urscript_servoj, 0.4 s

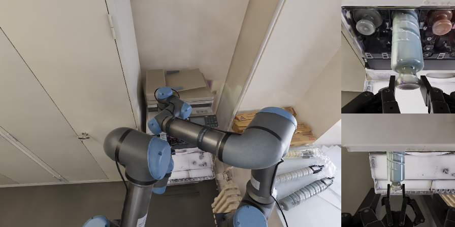R joints -46 -108 -93 -69 90 40, 519 14 180, 0 0 -100, 5 -100 0, 70. L joints -116 -124 -136 32 110 -22, 470 30 22, 71 4 -71, 5 -100 0, 36. Camera -106 16 983, 69 -3 -72, -5 -100 0
servoj([-0.8034, -1.8837, -1.6286, -1.1988, 1.5760, 0.7036]) # right
rq_move(52) # right
servoj([-2.0279, -2.1686, -2.3763, 0.5560, 1.9275, -0.3878]) # left
rq_move(152) # left

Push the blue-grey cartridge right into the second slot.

servoj([-0.8090, -1.8543, -1.6049, -1.2498, 1.5766, 0.6978]) # right
servoj([-1.9984, -2.1816, -2.3304, 0.5306, 1.9068, -0.3633]) # left
rq_move(254) # left
